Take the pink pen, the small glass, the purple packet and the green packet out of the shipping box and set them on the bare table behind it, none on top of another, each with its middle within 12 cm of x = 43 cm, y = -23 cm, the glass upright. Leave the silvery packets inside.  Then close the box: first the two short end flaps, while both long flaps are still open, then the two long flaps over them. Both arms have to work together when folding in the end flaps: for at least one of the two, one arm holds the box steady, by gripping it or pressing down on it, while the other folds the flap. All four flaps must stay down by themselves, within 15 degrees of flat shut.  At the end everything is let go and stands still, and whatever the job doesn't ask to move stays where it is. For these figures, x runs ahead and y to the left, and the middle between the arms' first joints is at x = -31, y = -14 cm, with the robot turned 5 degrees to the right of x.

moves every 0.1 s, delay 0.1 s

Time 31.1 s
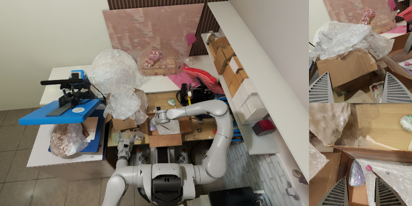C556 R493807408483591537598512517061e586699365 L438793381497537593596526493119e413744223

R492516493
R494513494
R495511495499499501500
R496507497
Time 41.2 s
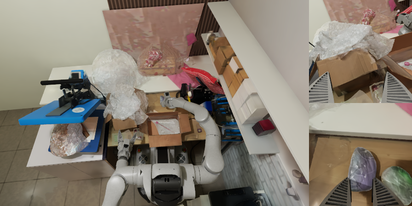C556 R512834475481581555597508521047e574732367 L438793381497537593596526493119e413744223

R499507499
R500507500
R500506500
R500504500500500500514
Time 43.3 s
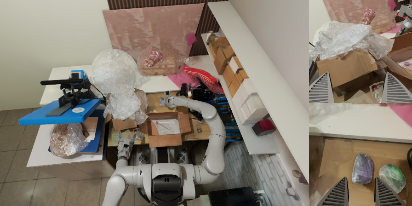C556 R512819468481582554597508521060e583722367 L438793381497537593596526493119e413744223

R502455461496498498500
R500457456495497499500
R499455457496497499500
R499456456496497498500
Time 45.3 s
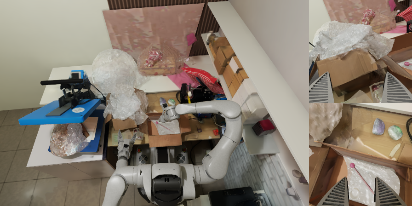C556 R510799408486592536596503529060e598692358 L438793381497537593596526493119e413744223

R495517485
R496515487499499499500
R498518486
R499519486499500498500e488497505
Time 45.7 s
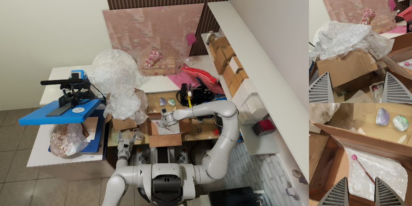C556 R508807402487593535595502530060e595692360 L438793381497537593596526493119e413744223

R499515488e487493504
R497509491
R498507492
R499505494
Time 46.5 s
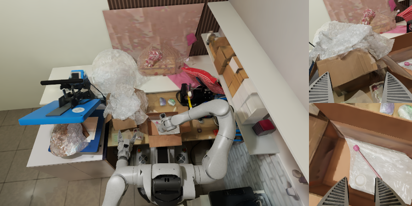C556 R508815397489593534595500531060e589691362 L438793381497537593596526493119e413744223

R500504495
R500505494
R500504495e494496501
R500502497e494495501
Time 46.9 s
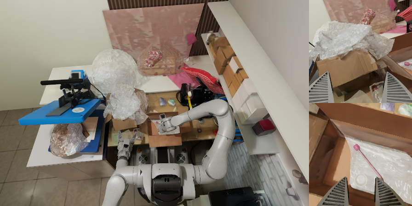C556 R508816396489593534595500531060e589691362 L438793381497537593596526493119e413744223

R500499498
hold
R501500498
R500500498
hold
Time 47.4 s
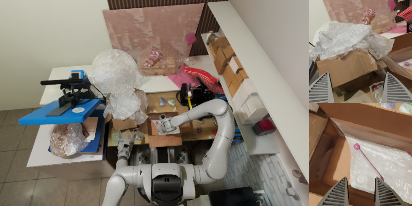C556 R508816396489593534595500531060e588690362 L438793381497537593596526493119e413744223

hold
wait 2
R499506501
R499513503501499502500
R499520504
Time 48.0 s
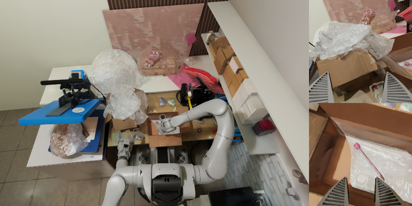C556 R507817396489593534595500531060e587691362 L438793381497537593596526493119e413744223

R499520503
R499514502
R499512502
R499511503
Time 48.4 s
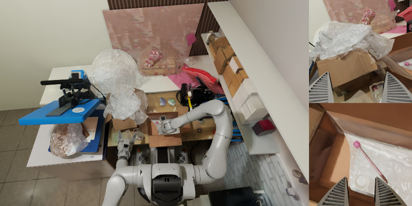C556 R507824397487593534595501531060e587695364 L438793381497537593596526493119e413744223

R499511503
R499509502
R500507502
R500506502
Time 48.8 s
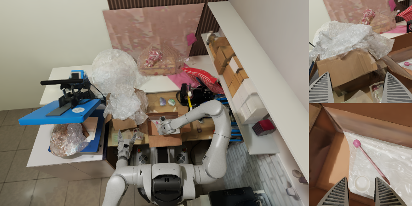C556 R507827397487593534595501531060e586697364 L438793381497537593596526493119e413744223

R500506502
R499507502
R499507502
R500505502
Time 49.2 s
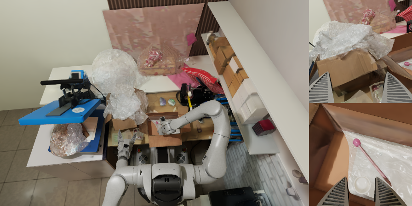C556 R507829398487593534595501531060e585698365 L438793381497537593596526493119e413744223

R500502501500500501495
R500501501500500501495
R500501501500500500492
R500501501500499500492
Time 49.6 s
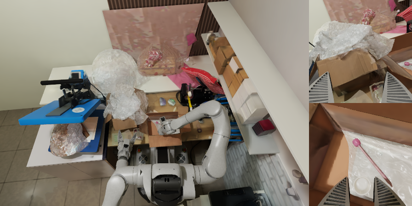C556 R507830398487593534595502531054e586699365 L438793381497537593596526493119e413744223

R501501501500499500492
R501501500500500500492
R500500499500500500492
R500500500500500500492
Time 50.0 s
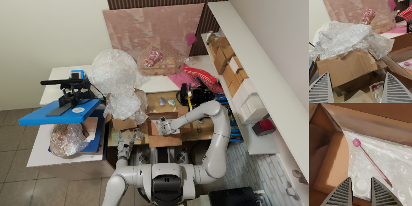C556 R507830398487593534595502531041e586699365 L438793381497537593596526493119e413744223

R500500500500500500492
R500500500500500500495
R500500500500500500495
R500500500500500500506
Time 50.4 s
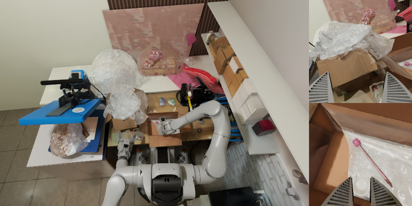C556 R507830398487593534595502531039e586699365 L438793381497537593596526493119e413744223

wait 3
R501493499
R501486498
R502472496
R503462494
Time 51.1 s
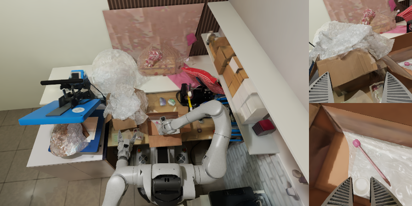C556 R507826397487593534595502531039e587696364 L438793381497537593596526493119e413744223

R504449494499499501500
R505442493
R505439504e525476479
R506440513500499501500e523482480
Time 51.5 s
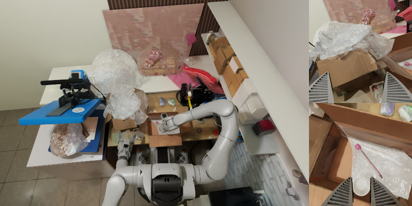C556 R509807395486594532595503532039e593686358 L438793381497537593596526493119e413744223

R509448527
R508452538502500500500
R506457545
R506461546502501500500
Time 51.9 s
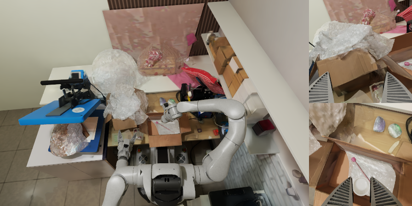C556 R512788406486593533594503533039e598680353 L438793381497537593596526493119e413744223

R506474542
R505485536
R505491534500500499500
R503495521
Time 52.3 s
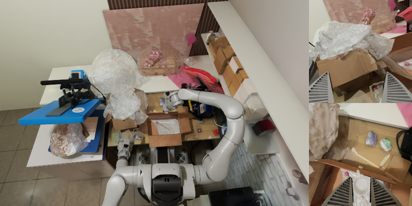C556 R515778423486593535595502532039e595679354 L438793381497537593596526493119e413744223

R503504520e496513509
R505512526e496521512
R508518530
R504513518
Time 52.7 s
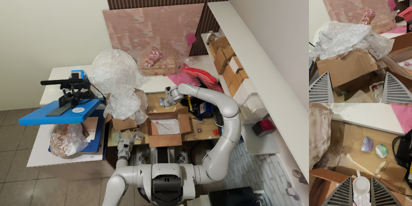C556 R518780434487593536595501532039e592684358 L438793381497537593596526493119e413744223

R502516516
R503521521
R506526523
R504519514e495521508
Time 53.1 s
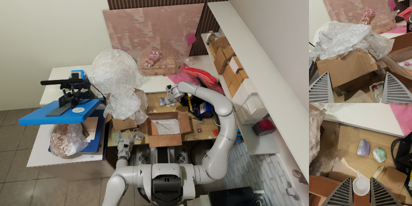C556 R520787443487593536595501532039e589691361 L438793381497537593596526493119e413744223

R503521512e495523508
R505527517
R505532519
R501520510
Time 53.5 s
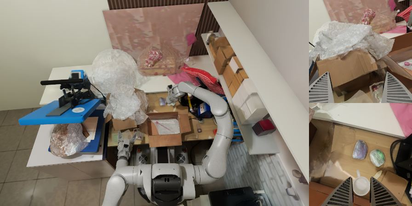C556 R523796450487593536595501532039e586699365 L438793381497537593596526493119e413744223

R500523507
R501529511
R502534512
R500536508e488531505
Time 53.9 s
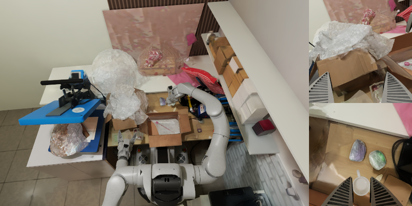C556 R523805455487593535595501532039e583706367 L438793381497537593596526493119e413744223

R498537506e489532504
R498536502
R496533502
R495529503
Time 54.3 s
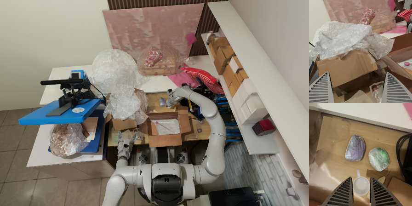C556 R524819458487593535595501532039e580716368 L438793381497537593596526493119e413744223

R497526502
R497520502
R498516502e492515500
R498514501e493514500
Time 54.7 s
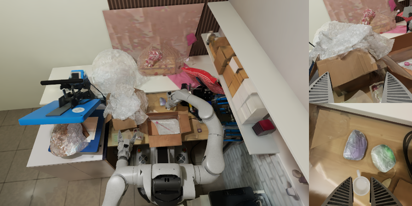C556 R523828459487593535595501532039e577722368 L438793381497537593596526493119e413744223

R498512499
R499509499
R497505500
R497505501
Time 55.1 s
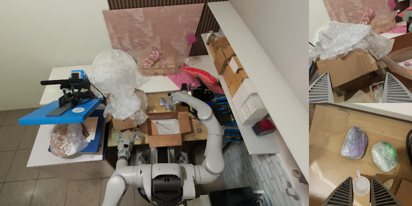C556 R523832459487593535595501532039e576726368 L438793381497537593596526493119e413744223

R498505502
R498505501
R499505501
R499504501
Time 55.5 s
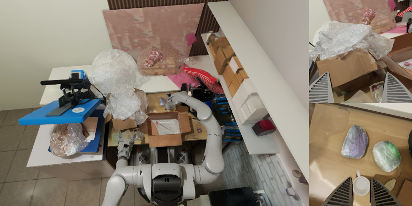C556 R523834459487593535595501532039e575727368 L438793381497537593596526493119e413744223

R499502501499500501523
R499501501499500501523
R501501499500500500514
R500501498
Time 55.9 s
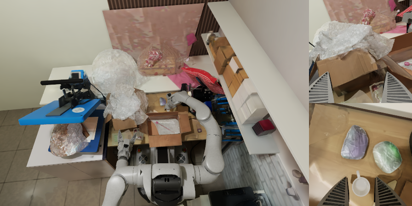C556 R522835459486593534595502532059e574728368 L438793381497537593596526493119e413744223

hold
hold
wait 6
R500494499
R500488499
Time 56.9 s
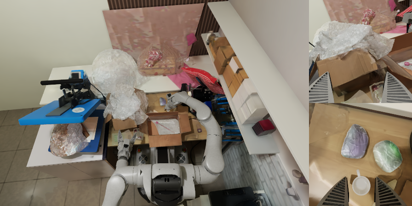C556 R522834459486593534595502532059e575727368 L438793381497537593596526493119e413744223

R501471498
R501458496
R501448493500499500500
R501444490500498500500
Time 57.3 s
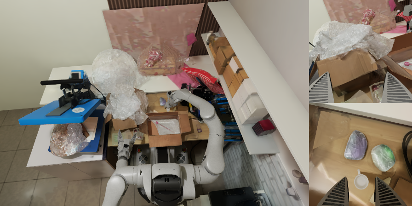C556 R523823457486593534595502532059e579721368 L438793381497537593596526493119e413744223

R499444483501495500500e523477495
R497446476501494500500e527481492
R500457466501492499495
R496459462501490500495
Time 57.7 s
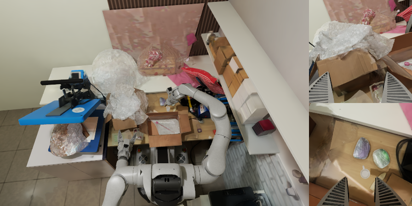C556 R521802449484593534593502538059e588711365 L438793381497537593596526493119e413744223

R494458460502489501492
R494459460502490501494
R495468462502490501492e523491486
R495476467502490501495e519498488
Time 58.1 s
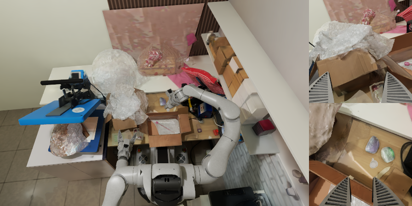C556 R518787433478592534586502551047e599703360 L438793381497537593596526493119e413744223

R497484467501490500500
R498499468502489500500
R497510470503487501500
R497517471502488501500
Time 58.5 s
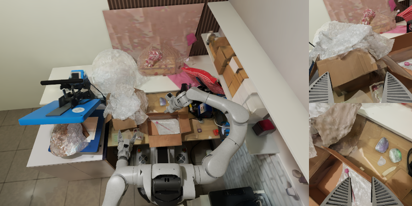C556 R516783421472590533578501563044e606703355 L438793381497537593596526493119e413744223

R499526479501491501500
R499533486500492501500
R498537488500492502500e509534494
R498523492500496501500e506524495
